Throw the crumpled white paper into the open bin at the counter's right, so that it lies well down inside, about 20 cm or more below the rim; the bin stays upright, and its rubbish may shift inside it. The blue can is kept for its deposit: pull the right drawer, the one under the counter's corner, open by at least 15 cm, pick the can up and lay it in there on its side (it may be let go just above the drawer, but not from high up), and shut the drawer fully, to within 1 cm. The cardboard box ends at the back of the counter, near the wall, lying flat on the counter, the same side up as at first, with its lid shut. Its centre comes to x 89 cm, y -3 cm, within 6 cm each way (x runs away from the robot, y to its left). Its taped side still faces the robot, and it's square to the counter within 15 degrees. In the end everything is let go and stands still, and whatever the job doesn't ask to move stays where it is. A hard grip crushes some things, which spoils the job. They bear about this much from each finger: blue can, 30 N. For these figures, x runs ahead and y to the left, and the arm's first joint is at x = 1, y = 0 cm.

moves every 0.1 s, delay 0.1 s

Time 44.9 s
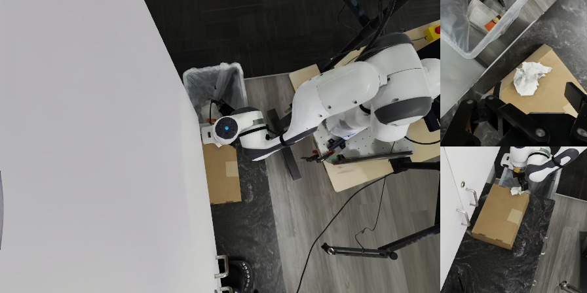C586 R500752283498600504579504439087e601625301

R500497488495499498500
R502498487495498498500
R503498486495498498500
R503499486495498499500
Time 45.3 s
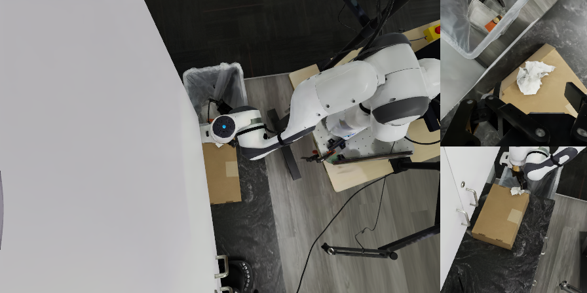C586 R499751283499600504579503438087e600626301

R504499487495499499500
R503499490496499499500
R502499494
R502499498
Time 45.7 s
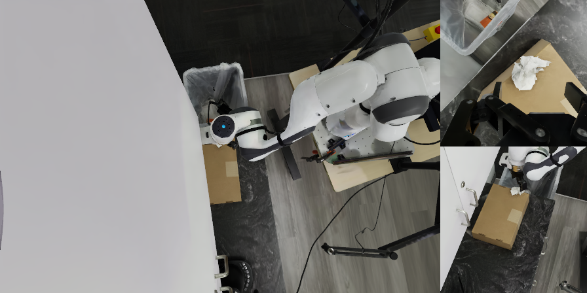C586 R500751280500600501579500439087e600626302

hold
hold
hold
hold
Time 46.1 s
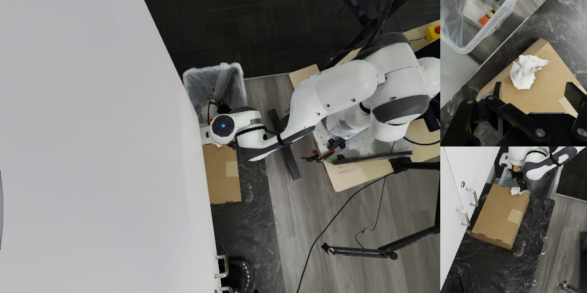C586 R500751280500600500579500439087e600626302

R501511500
R501522500
R501531500
R499534500
R497532501
R496523502501500503500
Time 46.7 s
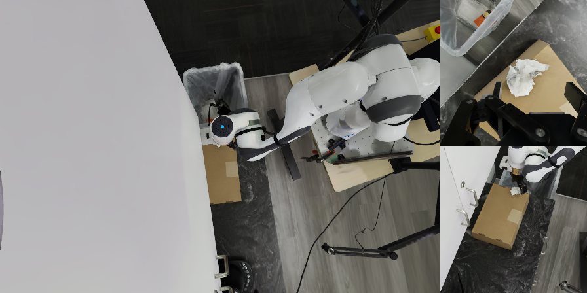C586 R501758279503600498579497439087e597628302

R495518504502500503500
R495515505503500503500
R495513505503500503500
R495513505503499503500
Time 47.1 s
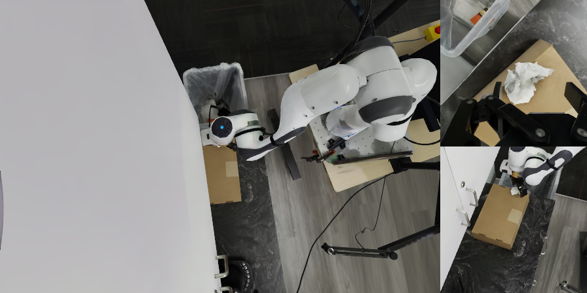C586 R501763279503600497579496439087e595631303

R495513505503499503500
R494514505503500503500
R494514505503500504500
R494511505504500504500
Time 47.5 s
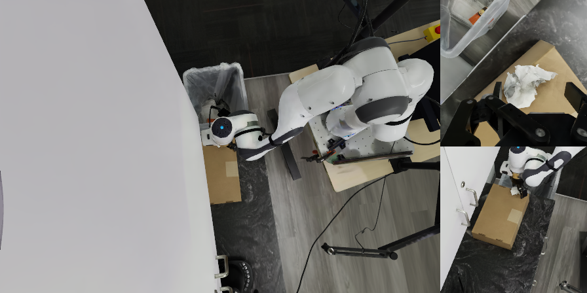C586 R502766279503600497579495439087e593632303

R494508505504500503500
R495505505504500503500
R494503504504500503500
R494503504504500503500
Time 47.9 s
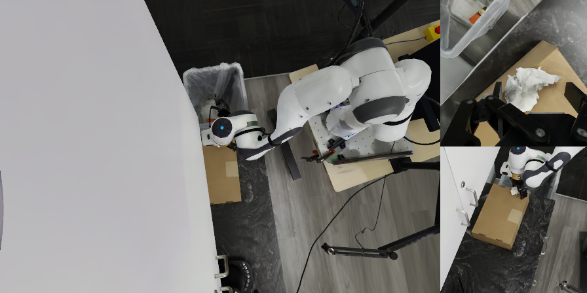C586 R502768279503600497579496439087e592633303

R494503504503500503500
R495503503503501503500
R497502502
R499502501
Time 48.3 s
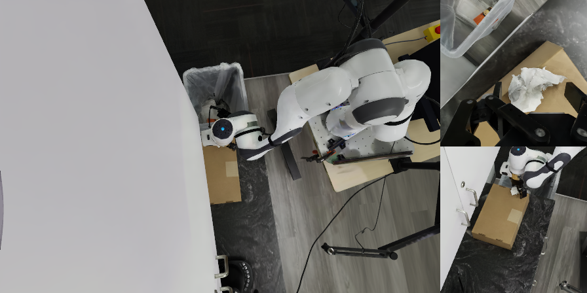C586 R500768280501600499580499440087e592633302

hold
hold
hold
hold
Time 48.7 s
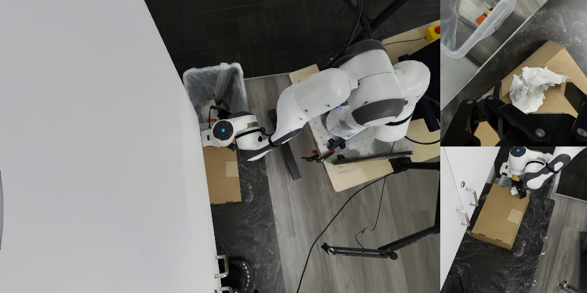C586 R500769280500600500579500439087e592633302

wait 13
R501498500500500500460
R501498500500500500460
R501498500500500500460
R501498500500500500463
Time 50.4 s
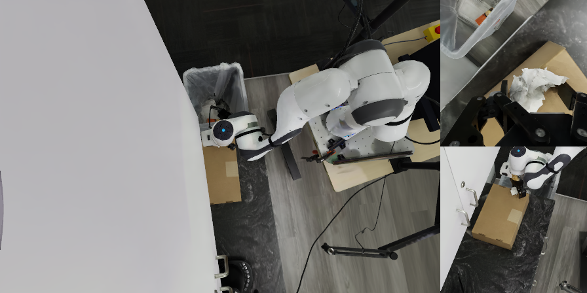C586 R500769280500600500579500439068e592633302

R501499500500500500473
R501500500500500500483
R501501500500500499483
R500500500499500500483
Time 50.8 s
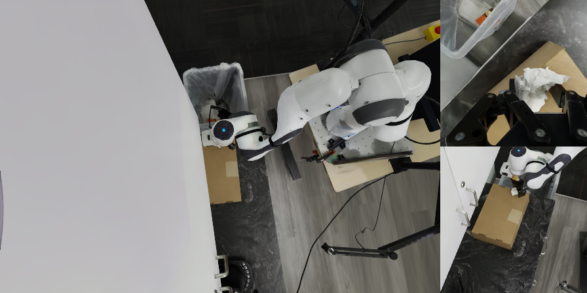C586 R500769280500600500579500439053e592633302

hold
hold
hold
hold
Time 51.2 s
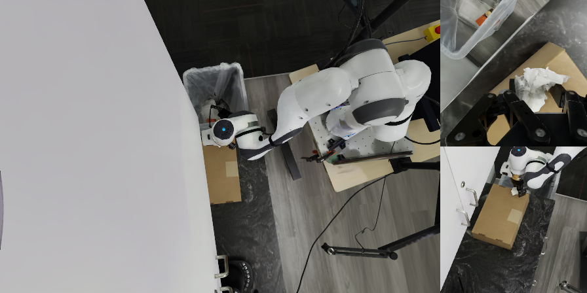C586 R500769280500600500579500439053e592633302

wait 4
R501488502500501500490
R502475504500502500490
R505470515500508499490
R510469525500514498490
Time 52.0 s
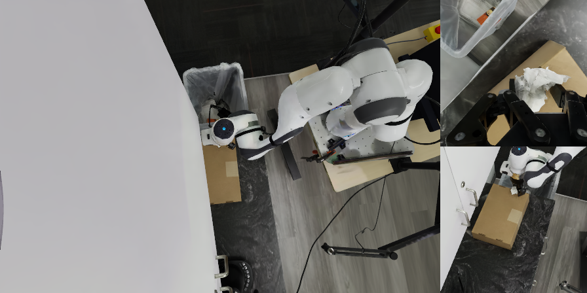C586 R499766281498600500579501438053e594632303

R515477533500519498490
R517486537500522498490
R517493539500522498490
R515496539500521498490
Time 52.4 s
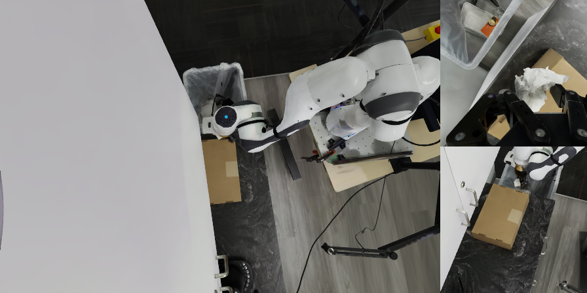C586 R501759290498600500568501427053e598627305

R511498539500519498490
R508498538500518499490
R505499537500516499490
R504499537500515500490
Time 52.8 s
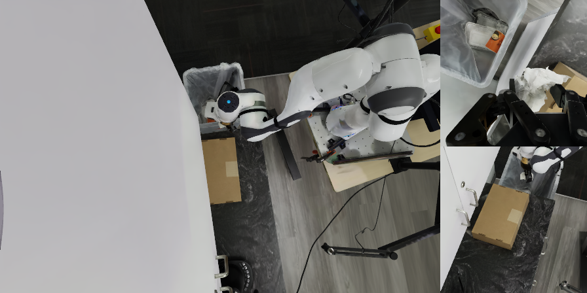C586 R504759303500600500554500416053e601626307

R503499537500514500490
R502500537500514500490
R501500537500514500490
R501500537500514500490
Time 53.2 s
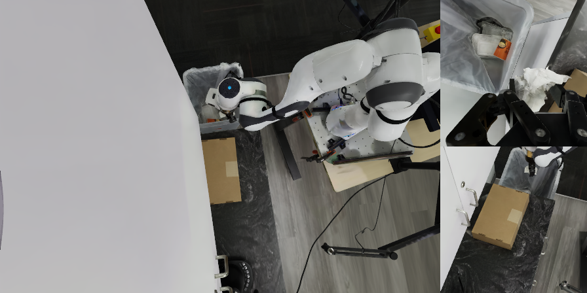C586 R505760313500600500545500411053e601625310

R500500537499514500490
R499501537499514500490
R498501537499514500490
R496501535500513500490
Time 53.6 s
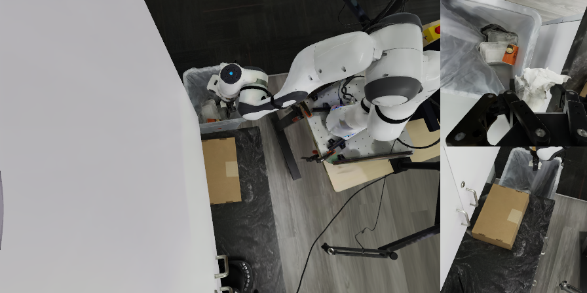C586 R507760327500600500532500405053e602625313

R494501525500511500490
R492502521500509500490
R492503517499508500490
R491503516499508500490
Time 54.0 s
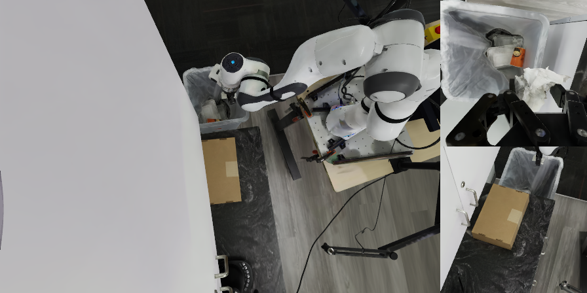C586 R508759335500600501524501403053e602625315

R491504516499507500490
R491505514499507500490
R491505512499506500490
R491505510500506499490
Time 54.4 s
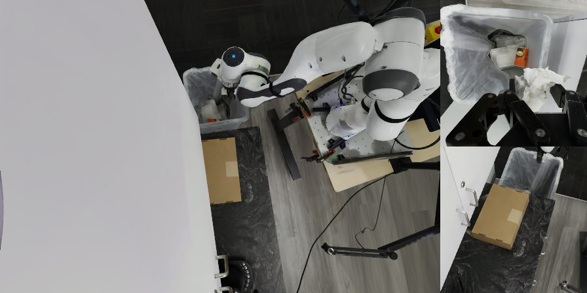C586 R508759340499600500519500402053e602626317

R491505510500505499490
R490505510500505499490
R491505508499504499534
R491505506499504499534
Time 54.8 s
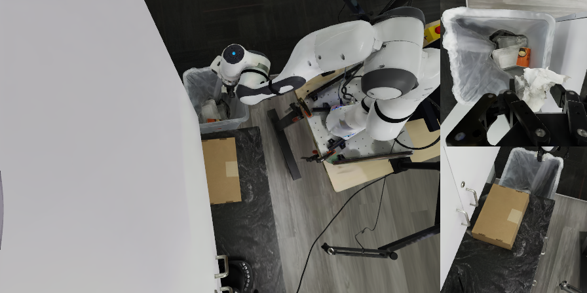C586 R508759342499600500516501401054e602626317

R492505503499503499533
R492504502499503499524
R492504501499502499514
R492504501
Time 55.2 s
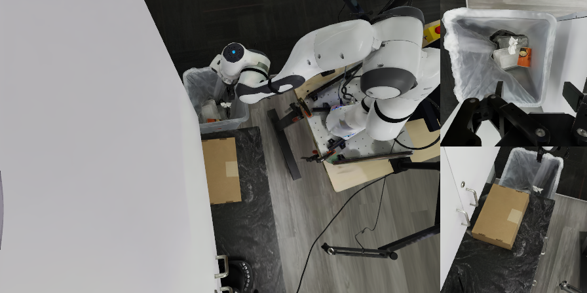C586 R508759343499600500515500401086e602626318

R493504501
R496503500
R498502499
hold
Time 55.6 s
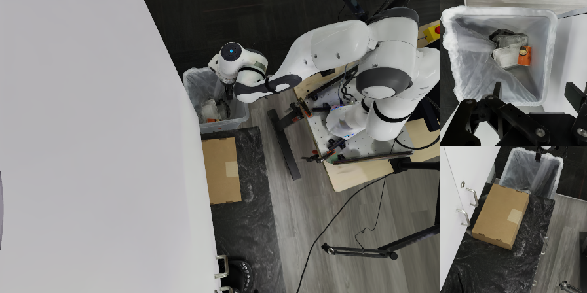C586 R506761344499600499514499401088e600628318

hold
R501498499
R502498500
R502499500
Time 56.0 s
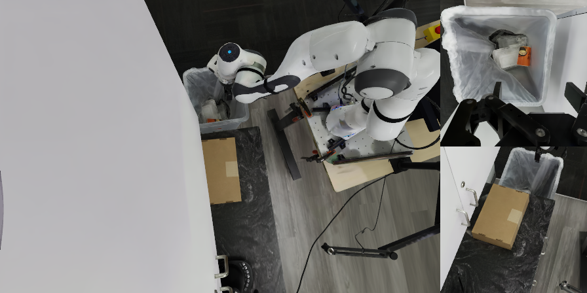C586 R505761343500600499514499401088e599628318

R502499500
R502499500
R502499500
R502499500
R502499500
R502499500
R502499500
R502499500
R502499500
R502499500
R502499500
R502499500
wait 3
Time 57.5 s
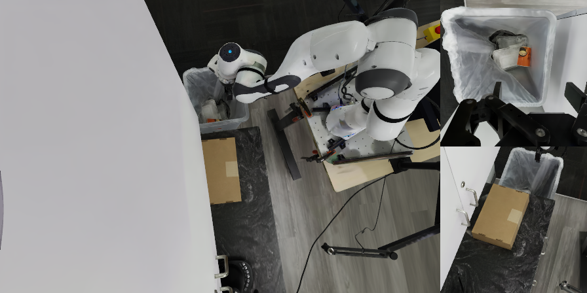C586 R506761344500600500513499401088e600628318

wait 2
R499501495e500500498
R498502479501501501500e500498492
R499503454e502495483
R501505425502502502500e504492473
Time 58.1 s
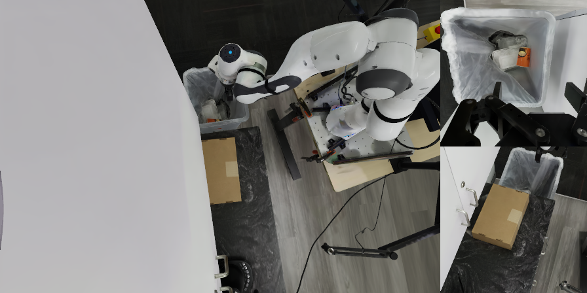C586 R506761342501600499513499401088e600628317

R506506399503502503500e507489465
R515507382503502505500e512487459
R527507374504501505500e517485457
R540506373504501506500e522484457
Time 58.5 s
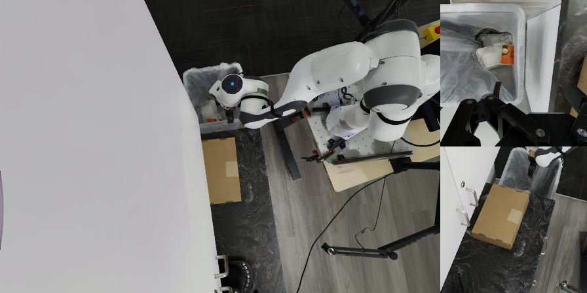C586 R508763312499600500512500401088e601625307

R551505377503501506500e527483459
R560504386501502507500e530484463
R565503398500502506500e532485469
R565501414499501506500e531486475
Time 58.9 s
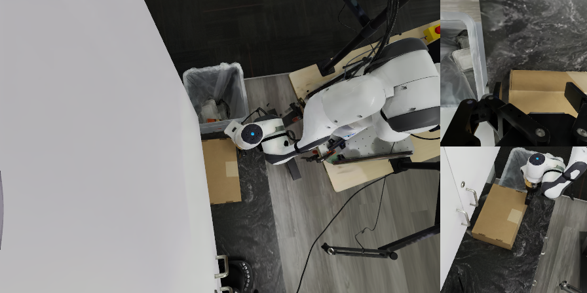C586 R523766273495600501510501401088e607622295

R560500431499501505500e528488481
R549499449499501505500e524490487
R533498468499501504500e517493493
R515497484499500504500e510496497
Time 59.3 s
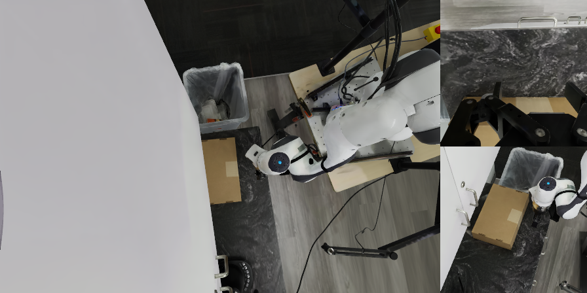C586 R542768250493600500509500400088e614618288

R503496494499500503500
R497497498
R495497498
R495498497
